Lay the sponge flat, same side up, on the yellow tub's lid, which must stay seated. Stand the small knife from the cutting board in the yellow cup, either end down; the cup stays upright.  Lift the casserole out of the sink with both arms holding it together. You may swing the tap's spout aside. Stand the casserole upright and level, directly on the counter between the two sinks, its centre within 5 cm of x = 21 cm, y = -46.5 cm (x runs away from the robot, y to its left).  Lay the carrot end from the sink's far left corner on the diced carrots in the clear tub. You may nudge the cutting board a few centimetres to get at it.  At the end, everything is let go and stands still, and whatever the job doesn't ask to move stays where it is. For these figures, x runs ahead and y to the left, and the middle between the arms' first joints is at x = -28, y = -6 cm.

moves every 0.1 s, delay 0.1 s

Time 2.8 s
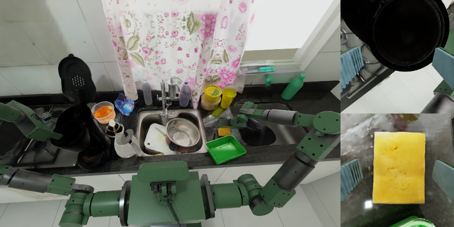C551 R585716396504590542600500491086e620594316 L368633342497595531576523439086e318621292

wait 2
R501506500
R502511501
R503512500
R502509500500501501500
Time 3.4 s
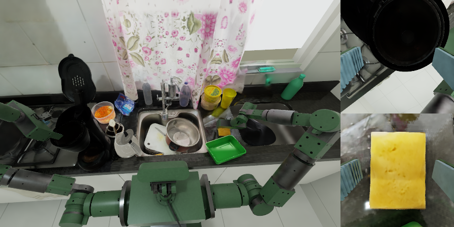C551 R586719397504590543600500491086e619595318 L368633342497595531576523439086e318621292

R501508500
R501509500
R501509499
R500507499
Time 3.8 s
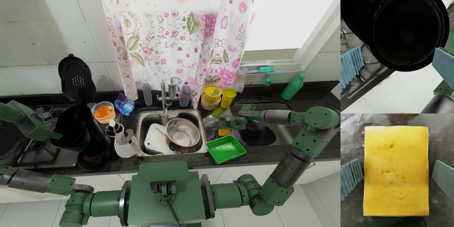C551 R587722397503590543599501490086e618595321 L368633342497595531576523439086e318621292

R500506500
R500506500
R500504500
R500501500500500499480
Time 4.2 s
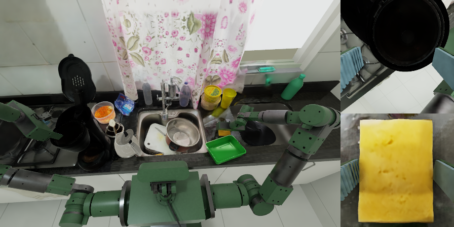C551 R587725397503590543600501490086e616595323 L368633342497595531576523439086e318621292

R500500500500500500480
R500500500500500500492
R500500499500500500495
R500500499500500500495
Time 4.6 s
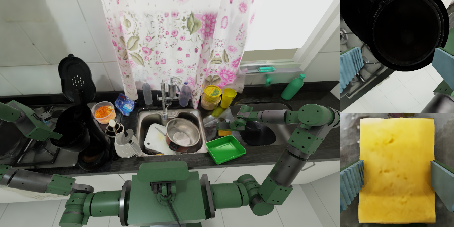C551 R586725397504590543600501490071e615595323 L368633342497595531576523439086e318621292

R500500500500500500495
R500495500500500500505
R500490500
R500488500
R500488500
R500493500
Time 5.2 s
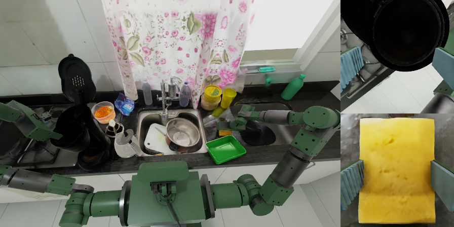C551 R587722396504591542600500491071e617595321 L368633342497595531576523439086e318621292

R500498500
hold
hold
R497496506500499500500e504502501
R491484520502496500500e514508503
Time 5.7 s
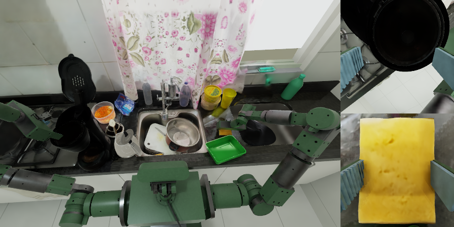C551 R586721396504591542600500491071e620596320 L368633342497595531576523439086e318621292

R486469536503494501500e526516505
R485455544503494503500e534523506
R489444544503494505500e538528505
R496439538502495507500e538530503
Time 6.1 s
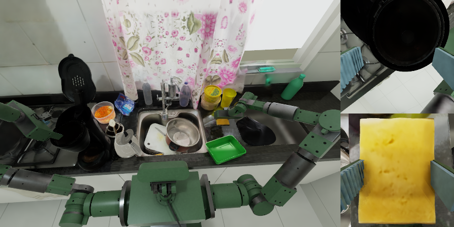C551 R580705412498589546600502500071e629602322 L368633342497595531576523439086e318621292

R504442527501496508500e534528502
R509453517501497507500e526523500
R508470509500499505500e516515500
R504489503e506506501
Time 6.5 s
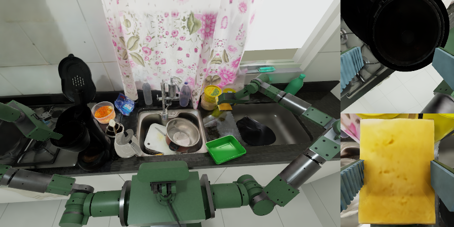C551 R581683422487587547599512506071e642612323 L368633342497595531576523439086e318621292

hold
hold
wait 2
R499498506501498498500e497500505
R496492522501495496500e491502519
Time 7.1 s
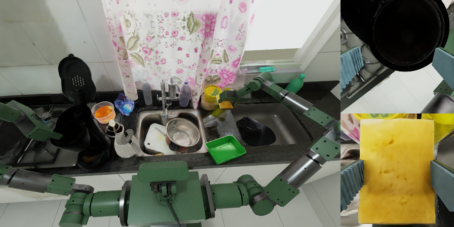C551 R582681423486587547599513507071e642614325 L368633342497595531576523439086e318621292

R492486540501491494500e484507536
R487487551501488493500e478513548
R484493554500488493500e474519554
R483502551498488495500e473525555
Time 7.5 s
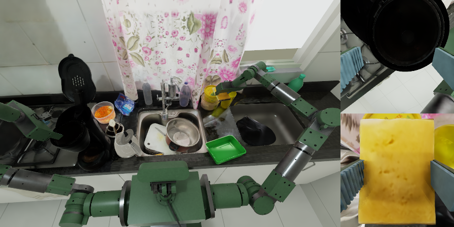C551 R578675440487587547598503521071e635618338 L368633342497595531576523439086e318621292

R484510543496489497500e474528549
R487515530495492499500e479525538
R493512518496496499500e486517523
R497505507e494507509
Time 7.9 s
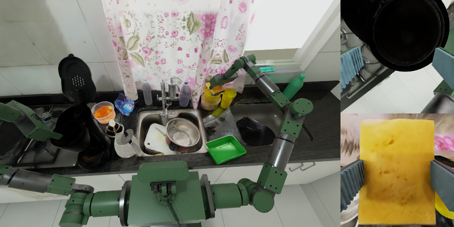C551 R572678456485590541594500535071e626627356 L368633342497595531576523439086e318621292

R499501501
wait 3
R500505500
R500509500501499501500
R500508500
